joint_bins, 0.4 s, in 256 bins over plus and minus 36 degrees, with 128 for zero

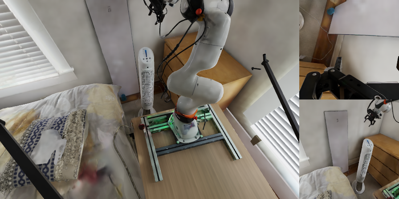R joints -35 26 37 -90 8 129 55, 744 6 439, 30 35 -89, 83 36 42, 89. Camera -357 301 958, 56 -14 -81, -24 -97 0

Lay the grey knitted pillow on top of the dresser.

178 129 116 106 191 133 67 255
